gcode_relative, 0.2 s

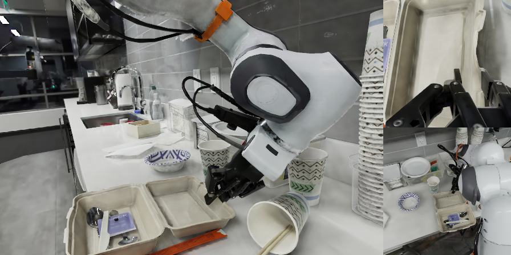R 504 -192 37, -16 64 -75, 89 -23 -39, 30. Camera 151 -544 307, 63 75 -21, 75 -66 -7

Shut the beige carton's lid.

G91 G1 X-1.2 Y0.8 Z-2.0 A0.2 B0.2 C0.1 S30.1
